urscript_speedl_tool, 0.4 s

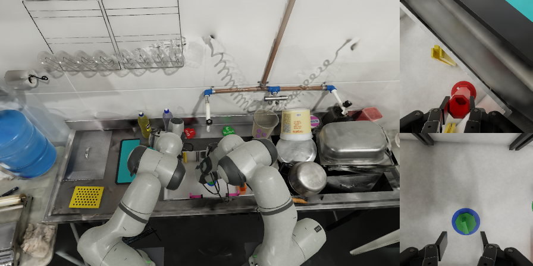R 73 1380 610, 1 100 -1, 99 -1 14, 53. L -172 1353 714, -16 97 -17, -74 0 67, 33. Camera 1250, 0 83 56, 100 0 0

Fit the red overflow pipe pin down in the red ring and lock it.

speedl(in_tool([0.000, 0.000, 0.000, 0.00, 0.00, 0.00]), a=5) # right
rq_move(100) # right
speedl(in_tool([-0.004, -0.001, 0.015, 0.00, 0.00, 0.00]), a=5) # left
rq_move(255) # left
